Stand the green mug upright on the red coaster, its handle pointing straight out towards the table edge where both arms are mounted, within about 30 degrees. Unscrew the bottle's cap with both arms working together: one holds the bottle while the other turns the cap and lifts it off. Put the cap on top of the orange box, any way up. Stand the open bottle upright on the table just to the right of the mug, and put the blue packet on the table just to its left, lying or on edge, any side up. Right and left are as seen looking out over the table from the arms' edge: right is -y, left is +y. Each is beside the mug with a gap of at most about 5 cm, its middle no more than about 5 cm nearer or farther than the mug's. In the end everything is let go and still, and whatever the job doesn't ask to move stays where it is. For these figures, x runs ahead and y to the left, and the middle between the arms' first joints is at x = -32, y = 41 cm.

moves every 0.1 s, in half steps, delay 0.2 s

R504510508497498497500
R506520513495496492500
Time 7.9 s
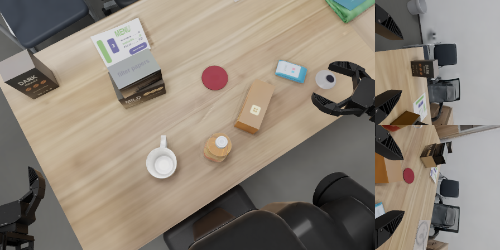C577 R585668319420528553555501583095e621679209 L394668261471527592595500530095e464696167

R514546531488490481500
R521566546483486472500
R528580557481484465493e582440579
R531588560479482460493e577432590
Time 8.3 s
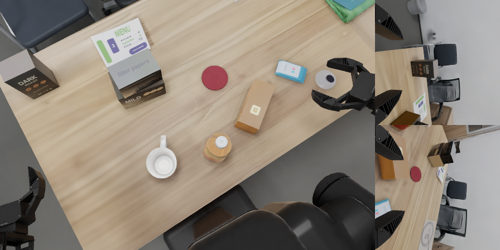C577 R588676326421542546550500587095e629674217 L394668261471527592595500530095e464696167

R534590559480480461492
R534588557483480464494
R526578546487484472500
R515566533490488481500
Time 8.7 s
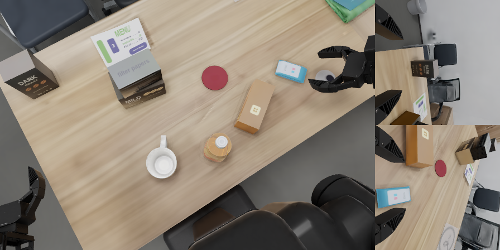C577 R594691337430564531539499592087e641664233 L394668261471527592595500530095e464696167

R506544519495494490500
R499528508
R497512503
R499504502
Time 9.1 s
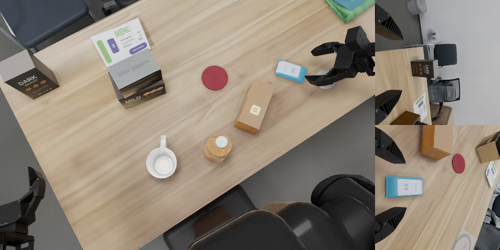C577 R596703343437574522533500594085e644659244 L394668261471527592595500530095e464696167

hold
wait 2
R494508504
R489518507
R481538510498502499500
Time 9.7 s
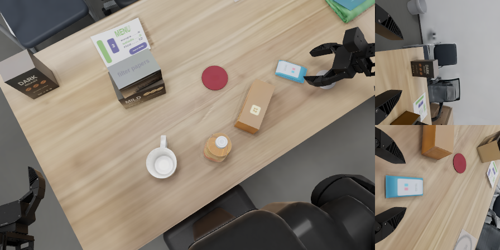C577 R596704343437574522533500594085e643659244 L394668261471527592595500530095e464696167

R474552512
R476552508
R481544506
R490528503
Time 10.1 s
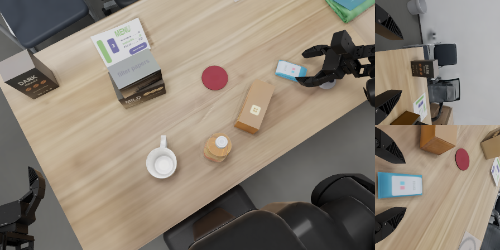C577 R592712345437574523534500594085e642661246 L394668261471527592595500530095e464696167

R494516500
R497508501500500500460
R497504501500500500460
R499502502500500500460
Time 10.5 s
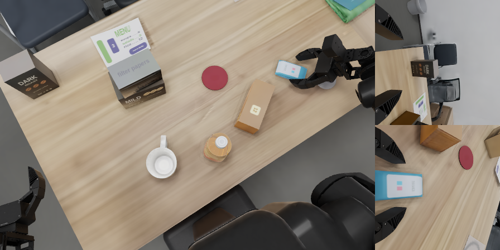C577 R590717346437575522534500594082e641662247 L394668261471527592595500530095e464696167

R500502500500500500460
R501504498500502500460
R501504498500502500460
R501496498500500500460
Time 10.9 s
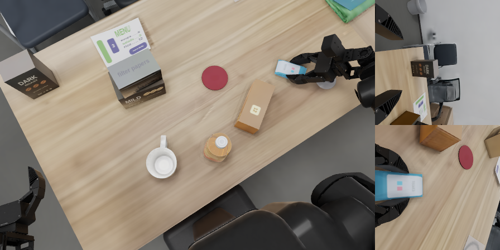C577 R590717346437574523534500594051e641662248 L394668261471527592595500530095e464696167

R501486498
R500470500
R499458502
R499466502
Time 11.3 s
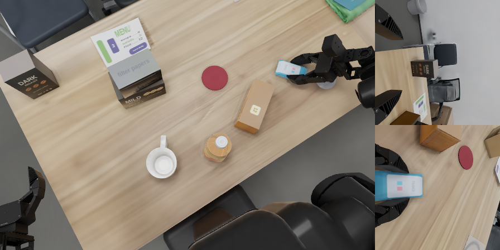C577 R590716346437575522534500594051e641662247 L394668261471527592595500530095e464696167

R497478501
R497488501
R497494501
R497496501
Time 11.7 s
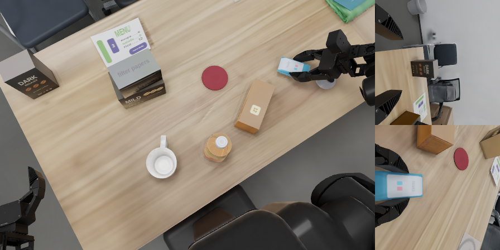C577 R590711346437575523534500594051e642661247 L394668261471527592595500530095e464696167

R497496501
R497496501
R497496501
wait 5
R485500499500498500490
R472500496500494500490
R434492501500486500490
R406486512500482500490
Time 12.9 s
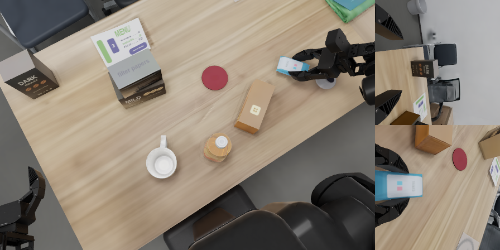C577 R588710346437574522533500594051e642661249 L394668261471527592595500530095e464696167

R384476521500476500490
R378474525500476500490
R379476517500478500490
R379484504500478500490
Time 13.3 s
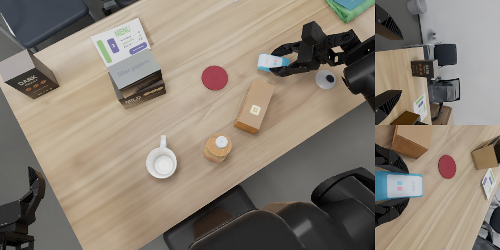C577 R568707349434574513520500598051e639658260 L394668261471527592595500530095e464696167

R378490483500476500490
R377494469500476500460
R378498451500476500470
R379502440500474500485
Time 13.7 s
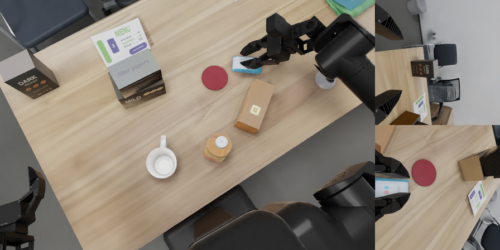C577 R544703348433574503504500600022e632655275 L394668261471527592595500530095e464696167

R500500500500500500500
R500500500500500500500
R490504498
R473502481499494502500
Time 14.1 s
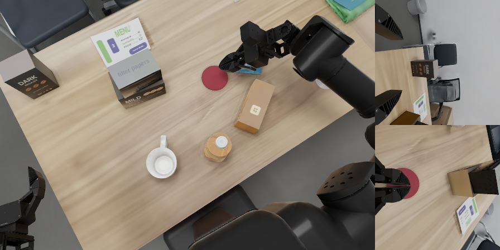C577 R531703343433574497495500600000e626658280 L394668261471527592595500530095e464696167

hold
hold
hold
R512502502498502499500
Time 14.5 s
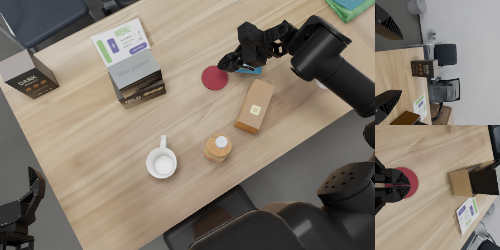C577 R528703342433574496494499600000e626658281 L394668261471527592595500530095e464696167

R525502507498504499500
R553496524499510497532
R575490538501514496532
R594490541501518496540
R601494533499520497540
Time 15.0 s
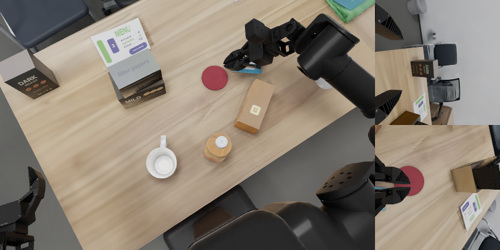C577 R536703345434575499498500600014e629656279 L394668261471527592595500530095e464696167

R587504519499518497540
R567512508499514497539
R537518499498508499526
R515518499500504500514
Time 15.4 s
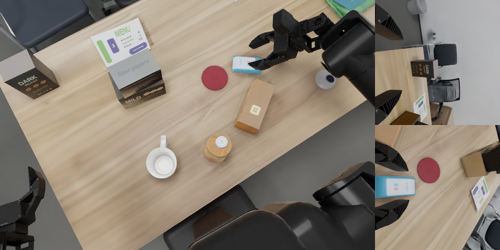C577 R555702351436576508512500599071e635653273 L394668261471527592595500530095e464696167

R504510500500500500505
R502504501
hold
hold
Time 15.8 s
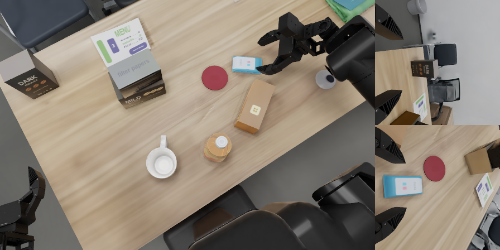C577 R557704351436576509514500599085e636654271 L394668261471527592595500530095e464696167

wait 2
R496510499
R494518500500496500500
R487538501500494500500
R480554503500494500500
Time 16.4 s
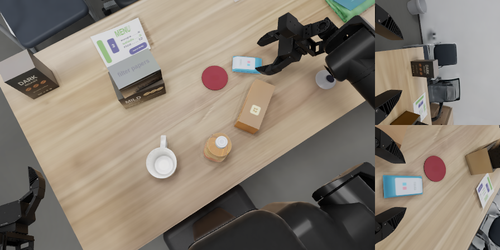C577 R556706351436576508513500599085e636655271 L394668261471527592595500530095e464696167

R480554501
R483544500
R489528502
R492516499
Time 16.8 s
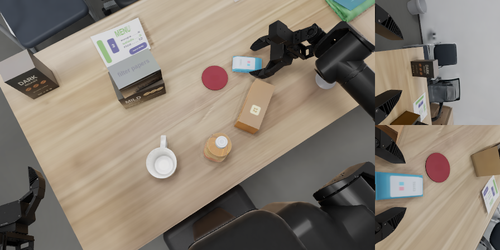C577 R553715351436576506509500600085e633657273 L394668261471527592595500530095e464696167

R496506500500500500460
R497504501500500500460
R499502502500500500460
R498502499500500500460
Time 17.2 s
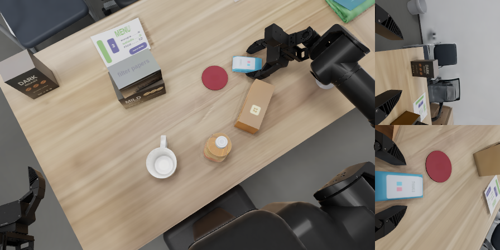C577 R552718351436577506509500600071e632659273 L394668261471527592595500530095e464696167

R499504497500500500460
R499506497500500500460
R501486498500500500460
R501468498
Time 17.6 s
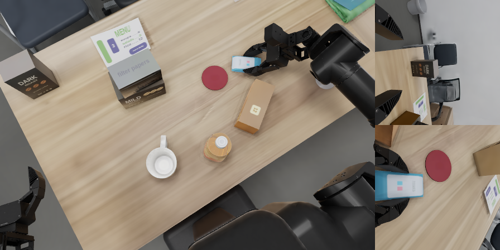C577 R552718352436576506509500600051e632659273 L394668261471527592595500530095e464696167

R499460502
R499464502
R500480500
R500492500
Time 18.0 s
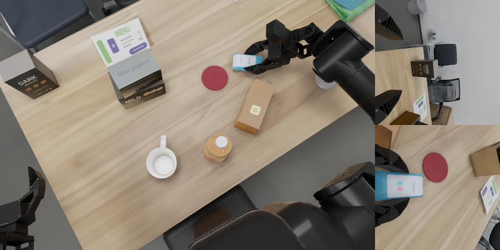C577 R552713351436577506509500600051e632657273 L394668261471527592595500530095e464696167

hold
hold
R499496502
hold
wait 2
